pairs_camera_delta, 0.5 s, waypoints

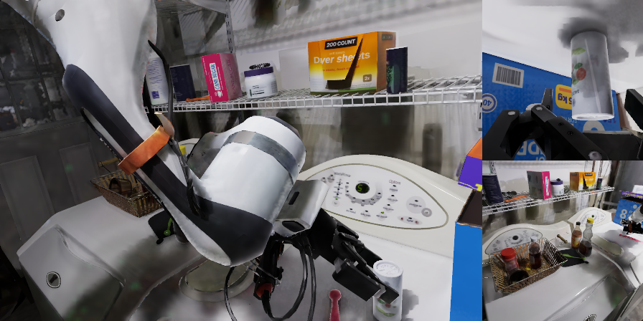R 218 181 482, 82 57 7, 13 -30 94, 76. Camera 416, -13 -95 -29

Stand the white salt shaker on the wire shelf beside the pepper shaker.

position x=+4 y=+3 z=+3 rotation rx=-0.1 ry=+0.1 rz=-0.2 grip=-68
